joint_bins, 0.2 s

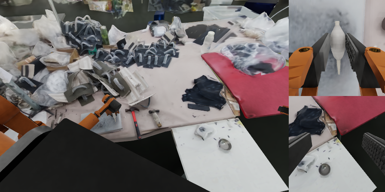R joints 134 -76 -83 -101 15 99 -6, 620 -392 443, 74 1 -67, 2 -100 1, 72. L joints -91 -88 99 -89 11 78 -51, 458 488 46, 23 19 -95, 64 -77 0, 23. Torso joints 108. Base. Head 27 50. Camera 51 26 942, 58 29 -77, 44 -90 -1

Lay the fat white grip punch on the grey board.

128 128 128 128 128 128 128 253 128 128 128 128 128 128 128 164 128 128 128 128 128 128
